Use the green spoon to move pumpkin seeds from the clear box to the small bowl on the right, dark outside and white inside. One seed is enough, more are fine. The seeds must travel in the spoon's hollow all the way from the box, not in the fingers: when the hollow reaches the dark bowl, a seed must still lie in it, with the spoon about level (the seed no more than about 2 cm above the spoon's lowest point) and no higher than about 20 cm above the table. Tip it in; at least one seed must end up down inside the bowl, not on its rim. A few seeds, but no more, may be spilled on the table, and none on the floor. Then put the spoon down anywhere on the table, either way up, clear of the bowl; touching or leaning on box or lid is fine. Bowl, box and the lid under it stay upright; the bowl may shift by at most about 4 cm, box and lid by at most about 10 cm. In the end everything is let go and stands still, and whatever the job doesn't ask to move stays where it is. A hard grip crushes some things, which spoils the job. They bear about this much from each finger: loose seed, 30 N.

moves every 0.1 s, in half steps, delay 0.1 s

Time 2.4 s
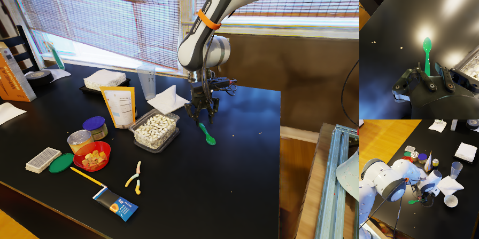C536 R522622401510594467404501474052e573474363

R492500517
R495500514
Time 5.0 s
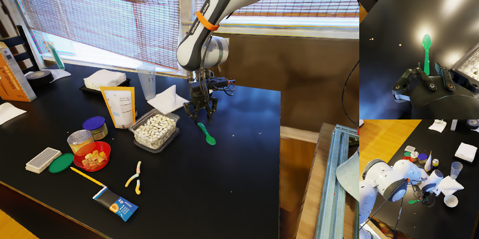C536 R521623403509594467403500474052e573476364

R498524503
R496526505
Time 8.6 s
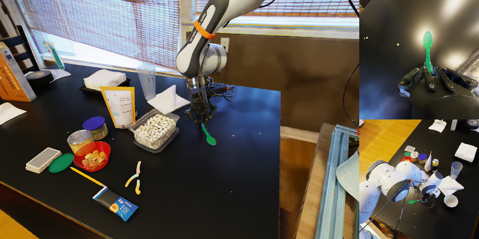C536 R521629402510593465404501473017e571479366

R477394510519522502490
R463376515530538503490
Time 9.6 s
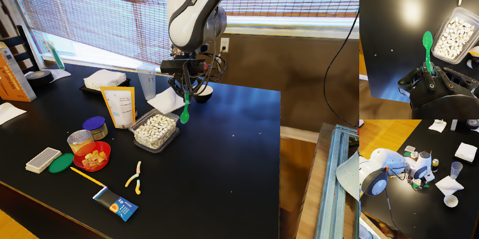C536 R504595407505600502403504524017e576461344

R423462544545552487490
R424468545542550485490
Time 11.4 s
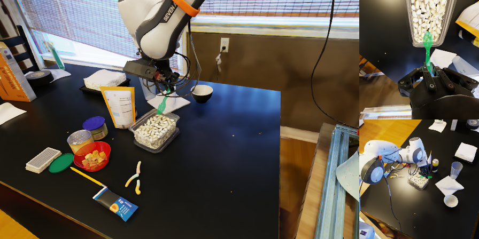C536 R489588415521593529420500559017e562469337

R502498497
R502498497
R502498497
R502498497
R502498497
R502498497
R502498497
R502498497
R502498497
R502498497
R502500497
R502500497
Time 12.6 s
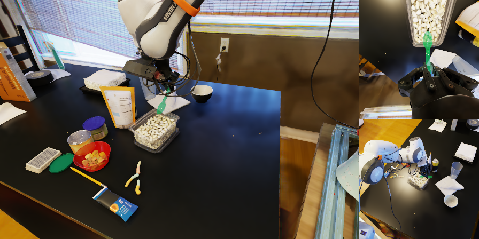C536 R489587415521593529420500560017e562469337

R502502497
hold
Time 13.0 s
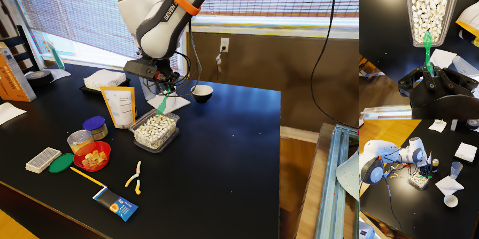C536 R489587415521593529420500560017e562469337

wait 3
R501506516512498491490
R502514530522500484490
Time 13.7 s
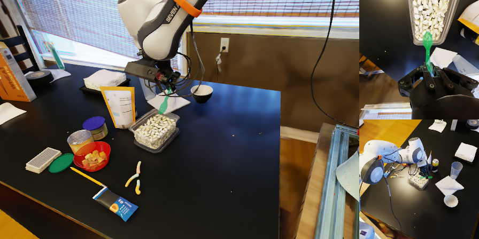C536 R491587416524591533419500558017e562469336

R479546504532502479490
R468548498528502484490
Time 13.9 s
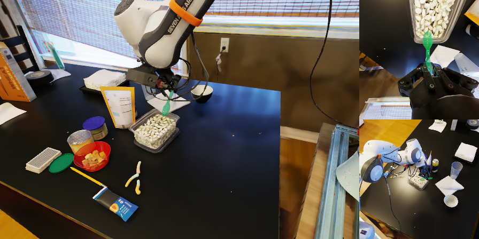C536 R492590416529587539419501558017e559471335

R464544497521502489490
R466538499516502492490
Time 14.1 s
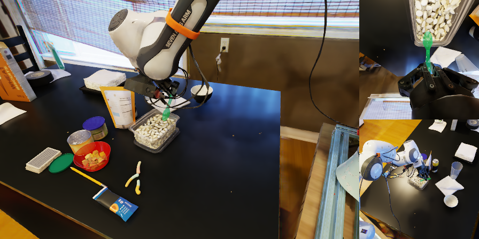C536 R490594414532585543419502558017e556474333

R467536500510502497490
R469534501506502502490
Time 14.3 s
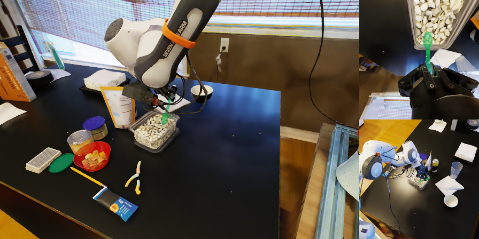C536 R489597412533583544419502558017e553477332

R470538500495504509490
R468544495488504516490
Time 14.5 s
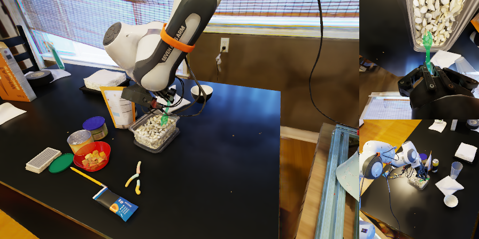C536 R488598412534583544419502558017e553478332

R466550494478502521490
R468552495473500525490
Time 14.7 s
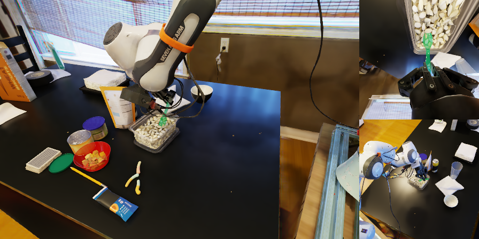C536 R487600410531586541419501559017e553478333

R472548494470500525490
R475544490468500525490
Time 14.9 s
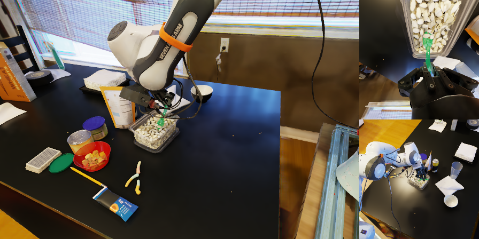C536 R485603410527590535420501560017e553478335

R477536487466498527490
R477528484468498528490
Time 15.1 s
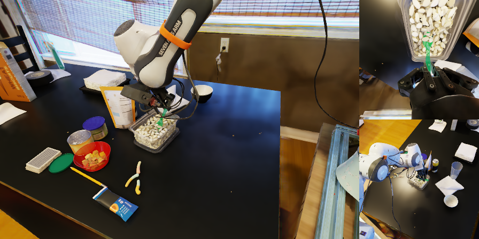C536 R484606409522594527420501560017e554478339

R483518487467498530490
R487512487464500530490
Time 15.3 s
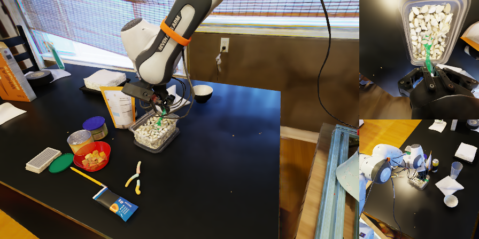C536 R483608409516597519420501560017e556478343

R493502492463500532490
R496494499463500532490
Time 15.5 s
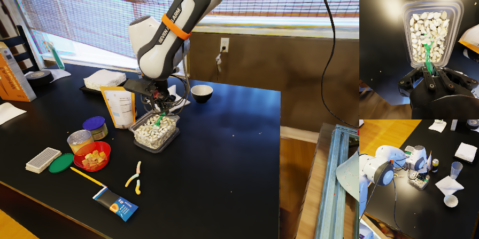C536 R482609407509599509420502559017e558477347

R499484504464500530490
R502476507464500530490
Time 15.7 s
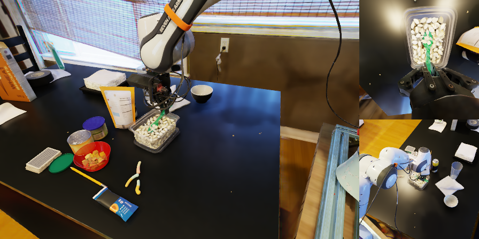C536 R482608408501600499420502559017e562476351

R505462509465500529490
R511450509466500527490
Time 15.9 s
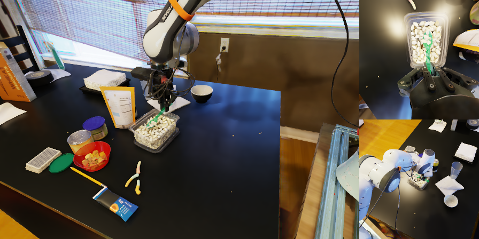C536 R482606409493599490419500559017e565475355

R509460505475500519490
R506476499484500511490
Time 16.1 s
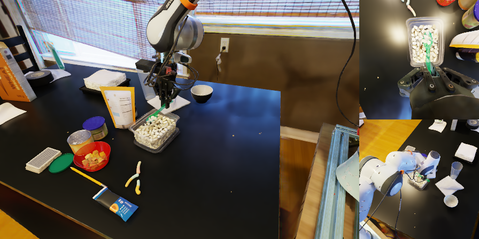C536 R483602410487598483419500559017e569474358

R502494491492500504490
R497506485
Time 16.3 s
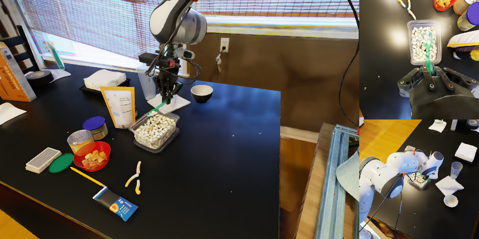C536 R483599411484597480419499559017e572473359

R497510488
R501510493
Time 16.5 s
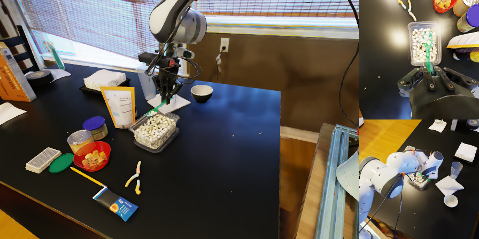C536 R483599410484596479419499558017e572473359

R501508498
R502508501
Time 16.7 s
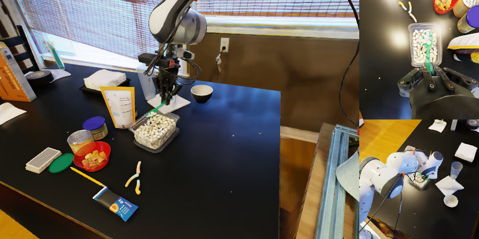C536 R483599409484596478419500559017e572473359

R502506504
R501506506
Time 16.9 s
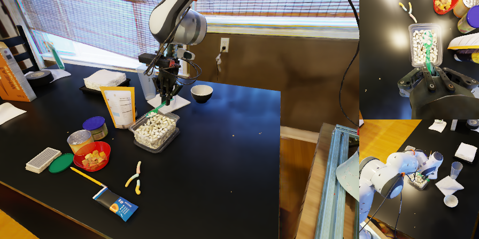C536 R483600409483596477419500559017e572473359

R499506504
R496504502
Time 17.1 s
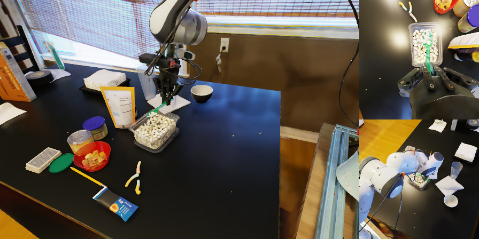C536 R483600409484596478419500559017e572473359

R496504502
R496502502
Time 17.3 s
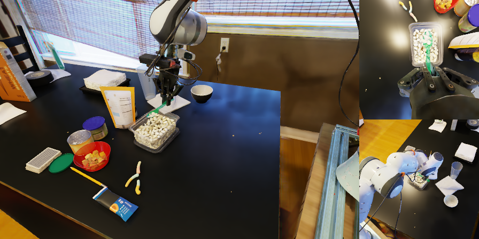C536 R484600409484596478419500559017e571473359

R495500504
R496500505
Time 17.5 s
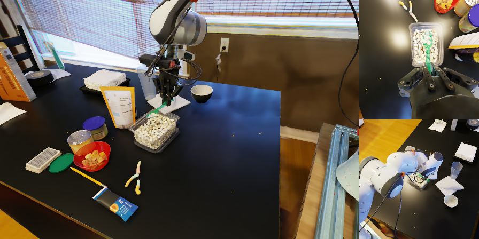C536 R483600409484596478419500559017e571473359

R495500504
R496500502
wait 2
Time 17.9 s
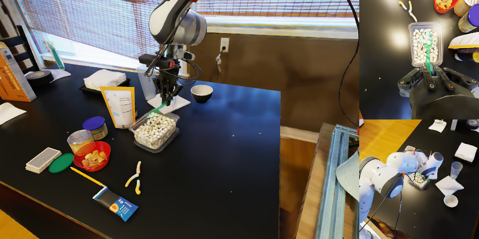C536 R483600409484596478419500559017e571473359

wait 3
R503498502
R505498506500502500490
R521494522500506500490
R536492535500510500490
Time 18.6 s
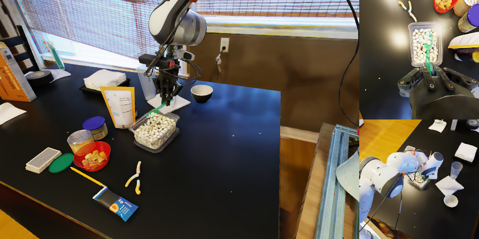C536 R483600410484596478419500559017e571473359

R563486562500514500490
R586480579499518502490
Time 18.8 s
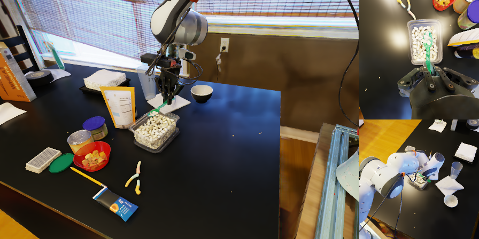C536 R485601413483596478421500561017e572473360

R605472594499522502490
R616468598497524500490
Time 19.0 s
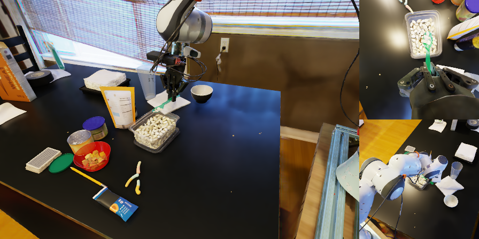C536 R491600420482596480424500565017e573473362

R622468594497524500490
R621468589496524502490
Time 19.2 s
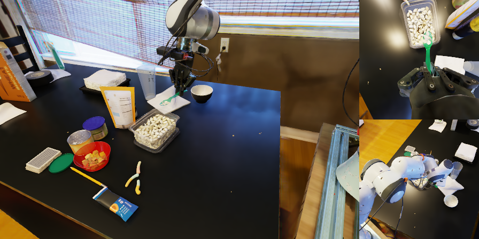C536 R499599429481596481429500570017e577473364

R619474588496524502490
R618476586496524502490
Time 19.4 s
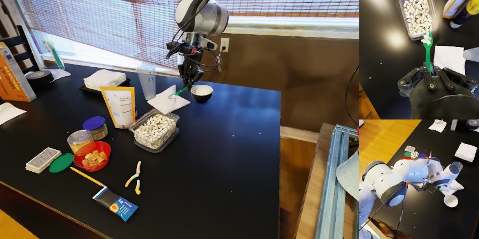C536 R508598438479596482434500575017e580472366

R615480589497524500490
R613484593498524499490
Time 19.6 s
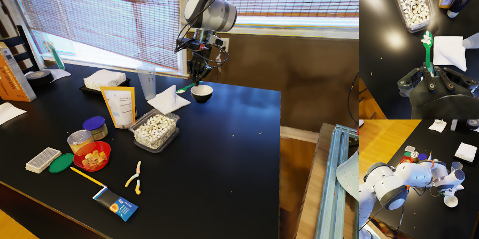C536 R517597445478596483439500579017e583472368

R609490595501522496490
R608496596503522492490
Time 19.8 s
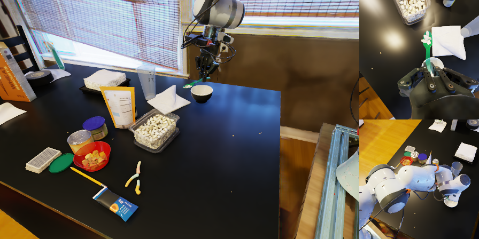C536 R526596453477596485444500583017e586472369

R599504592504522488490
R592510587505522486490
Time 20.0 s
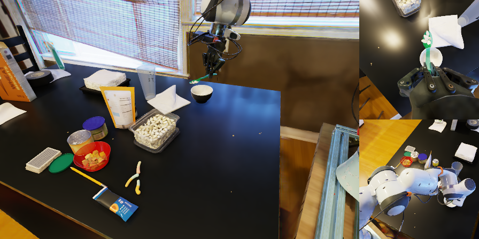C536 R534595461478597488449499586017e587473371

R573512569504518485490
R558510555504514485490
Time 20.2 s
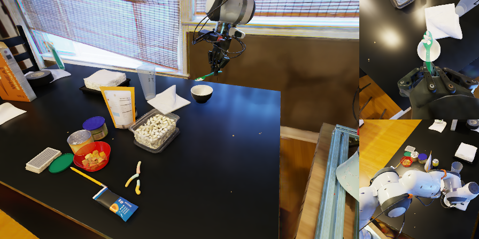C536 R541595467480597491453498589017e588474373

R539508535503510487490
R526506522500508490490
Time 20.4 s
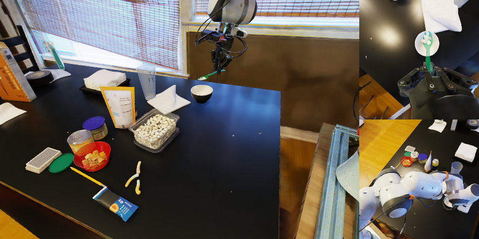C536 R545596471482598493456498590017e588475374

R517504511499506492490
R515502507498504493490
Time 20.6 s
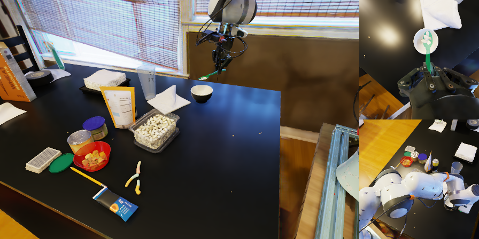C536 R546596472483598494457498590017e588476375

R515502504498504493490
R514500501499504494490
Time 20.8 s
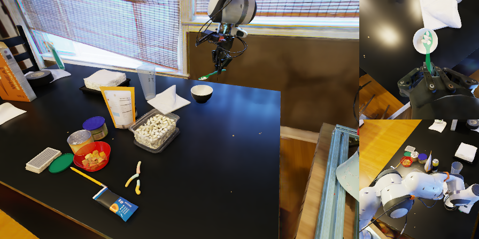C536 R546596473483598494457498590017e588477375

R514502501499504494490
R514502501499504494490
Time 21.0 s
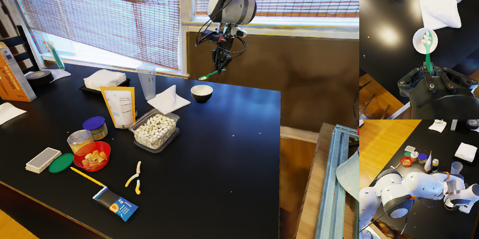C536 R546596473483598494457499590017e588477375

R513500500
R510500500
